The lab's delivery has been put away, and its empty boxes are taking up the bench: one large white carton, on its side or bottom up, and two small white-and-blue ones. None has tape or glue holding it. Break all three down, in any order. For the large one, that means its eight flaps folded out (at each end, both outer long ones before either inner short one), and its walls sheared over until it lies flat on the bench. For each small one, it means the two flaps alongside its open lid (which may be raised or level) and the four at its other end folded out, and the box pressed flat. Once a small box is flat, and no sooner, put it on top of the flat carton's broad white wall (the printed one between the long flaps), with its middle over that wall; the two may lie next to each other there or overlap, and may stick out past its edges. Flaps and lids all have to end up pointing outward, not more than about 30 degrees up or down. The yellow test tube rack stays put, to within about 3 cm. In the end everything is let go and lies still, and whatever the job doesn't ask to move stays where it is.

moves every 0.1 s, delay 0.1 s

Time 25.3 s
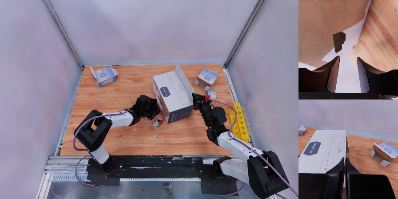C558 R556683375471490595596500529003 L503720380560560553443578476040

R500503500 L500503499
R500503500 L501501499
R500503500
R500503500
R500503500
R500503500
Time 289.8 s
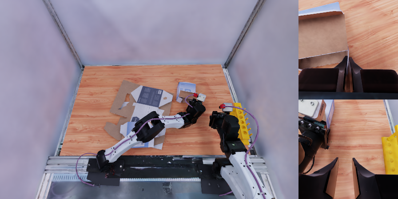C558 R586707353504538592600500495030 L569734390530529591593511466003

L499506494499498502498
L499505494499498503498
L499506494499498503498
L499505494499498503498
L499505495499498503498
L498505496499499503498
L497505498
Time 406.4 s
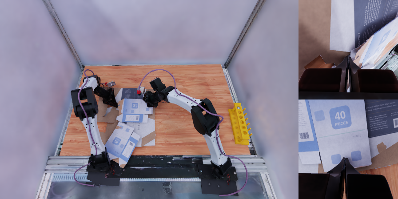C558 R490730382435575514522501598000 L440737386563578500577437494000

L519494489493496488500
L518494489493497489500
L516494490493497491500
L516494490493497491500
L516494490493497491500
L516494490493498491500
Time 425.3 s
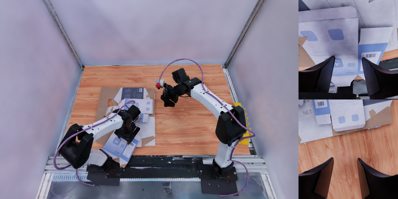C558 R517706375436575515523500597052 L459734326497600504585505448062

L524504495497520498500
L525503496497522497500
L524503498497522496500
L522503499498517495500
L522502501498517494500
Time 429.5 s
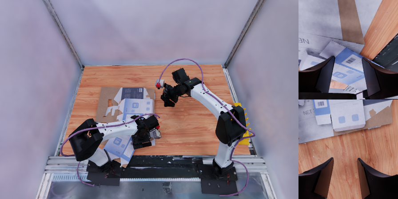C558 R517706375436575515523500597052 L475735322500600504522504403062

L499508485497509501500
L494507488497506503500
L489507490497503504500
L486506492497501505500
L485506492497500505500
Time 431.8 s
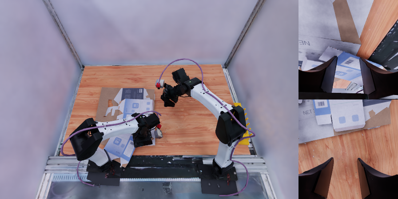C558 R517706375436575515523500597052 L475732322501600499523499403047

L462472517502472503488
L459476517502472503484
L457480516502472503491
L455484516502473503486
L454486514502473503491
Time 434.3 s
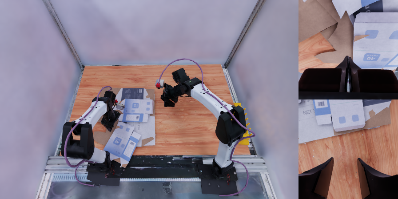C558 R517706375436575515523500597052 L437728340501600500590499457000

L493496497499498503500
L495496498
L497497499
L499497499
L500497501
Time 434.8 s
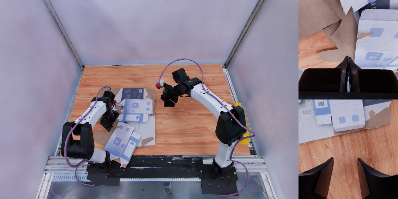C558 R517706375436575515523500597052 L435728339499600499591501459000

L501497502
L501498502
L501498503
L501498503
L501498503
L501498503
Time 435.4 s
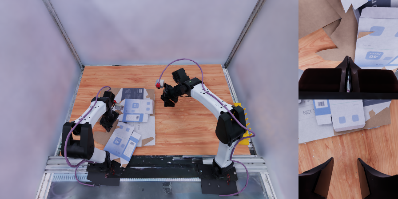C558 R517706375436575515523500597052 L435728339498600498591501459000

L501499502
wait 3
L502510501
L504520501
L505525500
L505529497
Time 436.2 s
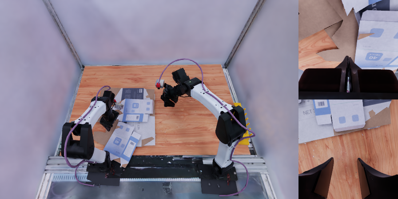C558 R517706375436575515523500597052 L435728340498600500592502460000

L513525495497504501500
L522518496498507501500
L529514496498510501500
L530512495498510500500
L529511495497509501500
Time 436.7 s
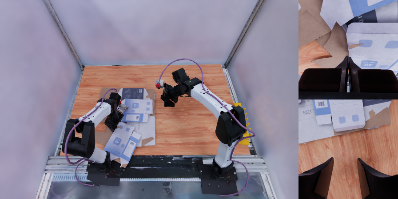C558 R517706375436575515523500597052 L441733340498600501588502453000

L529510496498509501500
L530509498498511501500
L531507501499512500500
L530506503500512500500
L527506503500511500500
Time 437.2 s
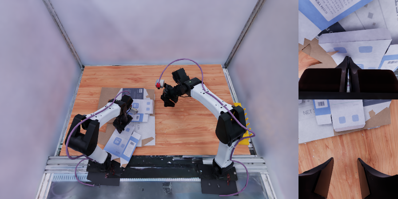C558 R517706375436575515523500597052 L452734339497600499581501441000

L522506502500509500500
L515506502500506500500
L513507501499505500500
L513507501499505500500
L514507501499505500500
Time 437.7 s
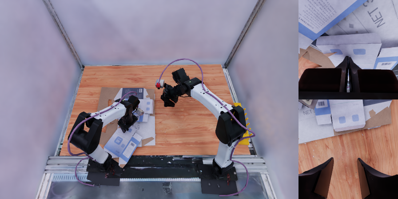C558 R517706375436575515523500597052 L458734339497600500575502434000

L514507500499506500500
L514507500499506500500
L514507500499506500500
L511507500499504500500
L508507500499503500500
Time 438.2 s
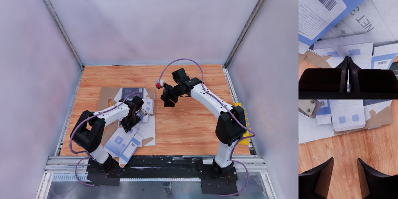C558 R517706375436575515523500597052 L462734340497600500571503430000

L505507500
L505507500
L505507500
L505507500
L504506500
L504506500
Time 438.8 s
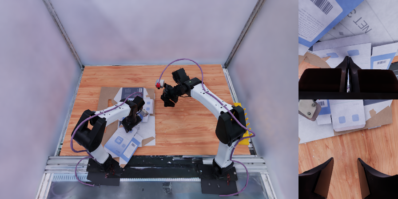C558 R517706375436575515523500597052 L462734339496600500570503429000

L504506500
L503506500
L503506500
L503506500
L503506500
L503506500
L503506500
L503506500
L503505500
L501495500
L499484500
L485483505500496498500
L471482508500490498500
L467486506499490499500
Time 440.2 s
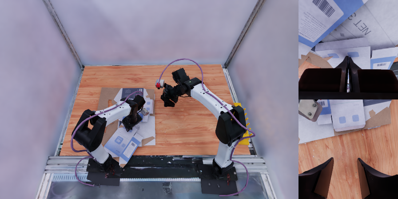C558 R517706375436575515523500597052 L462733341497600501571503430000

L460487506499489500500
L459489505498490500500
L466490502498493500500
L464494502499493500500
L466496501499495500500
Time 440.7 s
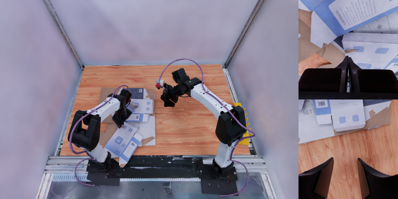C558 R517706375436575515523500597052 L449732347497600500583503444000

L474504499
L481512497
L492516493
L496518491498503500500
L497513491497502500500
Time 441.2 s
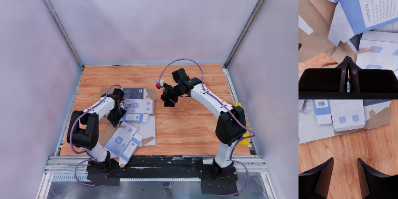C558 R517706375436575515523500597052 L442734348497600501586503449000

L497508492
L504504489498504500500
L510503485497507500500
L516503481497509500500
L518502480497509500500
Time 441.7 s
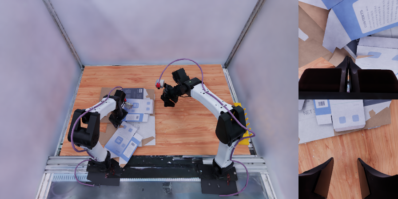C558 R517706375436575515523500597052 L444736348497600501584503445000

L517501479497508500500
L517500480498507500500
L517500481498506500500
L518500482498507500500
L516499484498506500500
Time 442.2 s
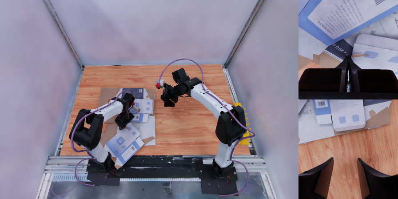C558 R517706375436575515523500597052 L453737344497600501576503435000

L514499486498506500500
L511500488498504500500
L506500490498502500500
L505500491497502500500
L506500492497502500500
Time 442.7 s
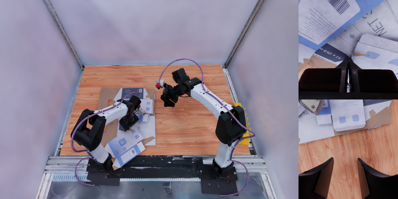C558 R517706375436575515523500597052 L459737342497600502570503429000

L507500492497502500500
L509499492498503500500
L509498493498503500500
L506498494
L503498496
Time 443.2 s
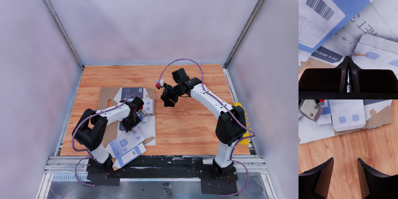C558 R517706375436575515523500597052 L461737341496600501567503426000

L500498496
L500498496
L500498496
L500498496
L500498496
L499499496
L500499496
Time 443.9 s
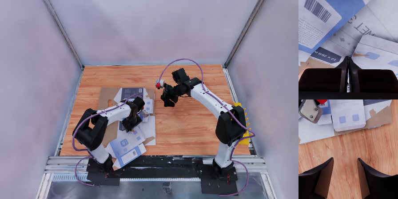C558 R517706375436575515523500597052 L462737341496600501567503425000

L500500497
L500500498
L500500498
hold
hold
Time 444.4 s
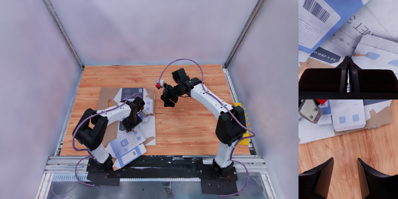C558 R517706375436575515523500597052 L462737341497600501567503426000

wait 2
L505500499500503500500
L512500498500506500500
L518500498500509500500
L521500499500511500500
L521501500500511500500
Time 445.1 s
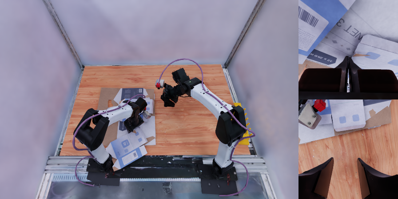C558 R517706375436575515523501597052 L466737339498600500563501422000

L520501501501512500500
L520501501501512500500
L520501501501513500500
L521501501501513500500
L521501501502513500500
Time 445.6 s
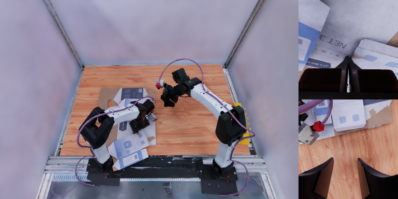C558 R517706375436575515523501597052 L474737338498600499553500415000

L513499507502510500500
L505497513502507500500
L501480514502510500500
L500463511502515501500
L498466508502514501500
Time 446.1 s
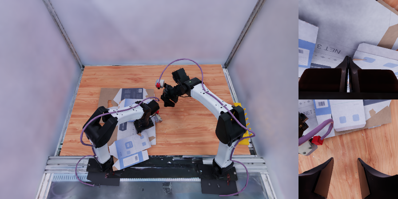C558 R517706375436575515523501597052 L479735339498600499544500410000

L496475505502511501500
L492486502501507501500
L493491502501505501500
L496492504502504500500
L498493505503503500500
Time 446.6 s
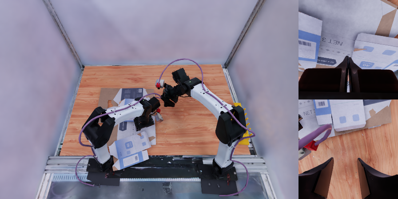C558 R517706375436575515523501597052 L478730339497600497537499407000

L499493505504503499500
L499494505504502499500
L499496505503501500500
L499499504
L499502502
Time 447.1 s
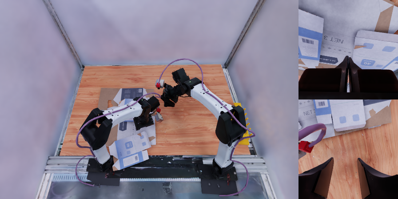C558 R517706375436575515523501597052 L478727340499600499534500406000

L499502501
L499503501
L499503500
L500502500
L500503499
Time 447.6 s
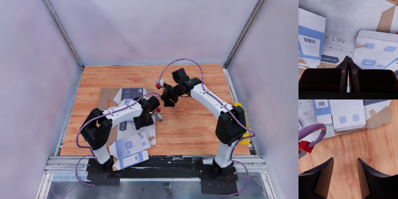C558 R517706375436575515523501597052 L478727340498600500534501406000

L500502499
L500502500
L500502500
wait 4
L500497485500502500500
L499495470500505500500
L497494457500507500500
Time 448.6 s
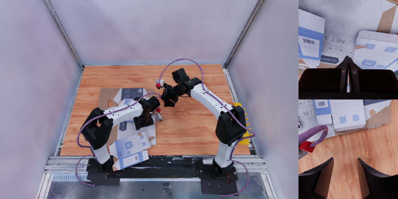C558 R517706375436575515523501597052 L478728340497600500533501406000

L494494458500506500500
L491493458500505500500
L490495457499505501500
L488497449498506502500
L488498457498505502500
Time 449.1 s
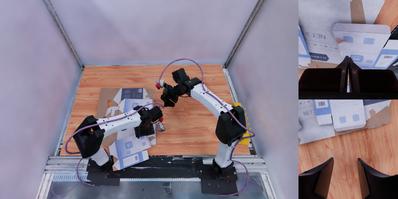C558 R517706375436575515523501597052 L479725326499600502522502403000

L486499458498504502500
L483502457498503502500
L481504450498505502500
L482503457498504502500
L483502459499503502500
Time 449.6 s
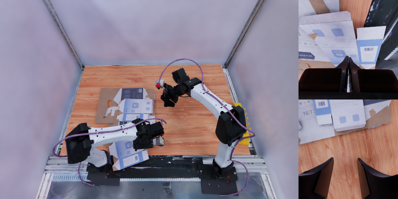C558 R517706375436575515523501597052 L478724310499600502511502401000

L483504459499502502500
L481506454498503503500
L481505461498502503500
L482506468499498502500
L483509472499496502500
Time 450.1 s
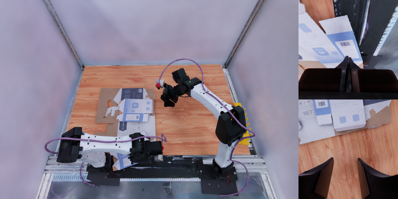C558 R517706375436575515523501597052 L475723295500600503502503400000

L483511473499496503500
L485511477499496502500
L488510482499496502500
L489509485499496501500
L490508487499497501500
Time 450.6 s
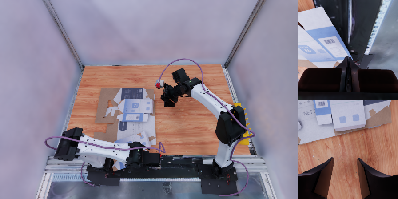C558 R517706375436575515523501597052 L472725287497600503503503400000

L491508488
L492508488
L492508489
L492508491
L493507494
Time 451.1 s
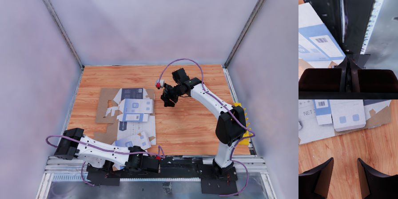C558 R517706375436575515523501597052 L471726283497600503504503400000

L494506496
L494506496
L494506497
L494506497
L495504498
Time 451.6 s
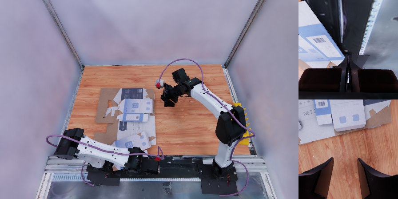C558 R517706375436575515523501597052 L470727283497600503505503400000

L498502497
L500501498
hold
hold
hold
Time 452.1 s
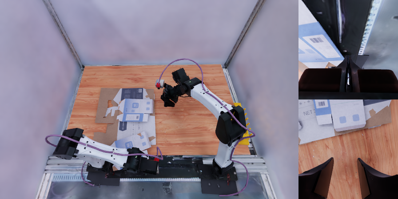C558 R517706375436575515523501597052 L470728282497600502505502400000

hold
L499511499
L499522498
L499527498
L501526498
L505520498
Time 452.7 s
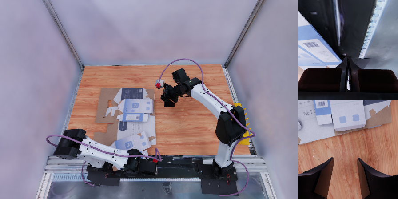C558 R517706375436575515523501597052 L468733282496600502505502400000

L506516498
L506510499
L504506499
L501503506
L497502513
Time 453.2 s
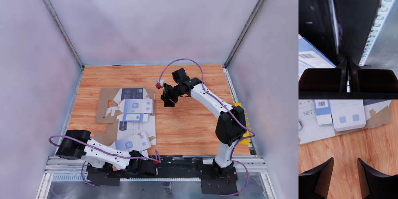C558 R517706375436575515523501597052 L469737282498600502505502400000

L495502519
L494501523
L495499524
L494499524500504500500
L493499524500504500500
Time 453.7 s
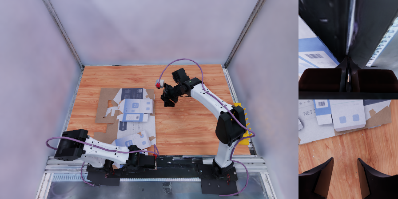C558 R517706375436575515523501597052 L467738287498600501509501400000

L491500524500505501500
L491500523500505501500
L492499520500505502500
L493499517500505502500
L494499511500505502500
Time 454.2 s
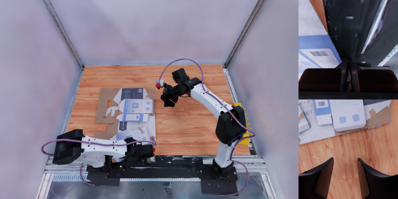C558 R517706375436575515523501597052 L466738295499600501510501400000

L494499510501505502500
L494499510501504501500
L494499511501503501500
L493500513500503502500
L494500512500503502500
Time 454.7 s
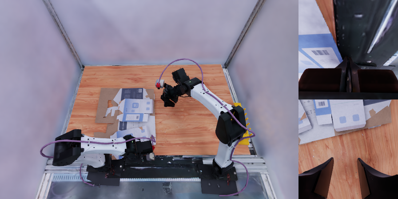C558 R517706375436575515523501597052 L465738298499600501508501400000

L494500509500503502500
L495500505500503502500
L496500503500503502500
L496500502500502502500
L495500502500502502500
